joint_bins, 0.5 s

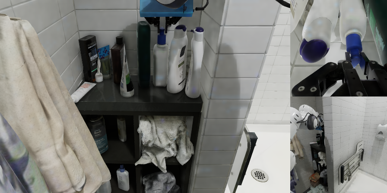R joints 15 51 12 -52 -36 125 53, 848 252 328, 51 -17 -84, 31 95 0, 22. Camera 135 471 522, 83 -18 -53, -22 -98 -1

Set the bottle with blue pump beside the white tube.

128 129 128 130 129 127 127 1
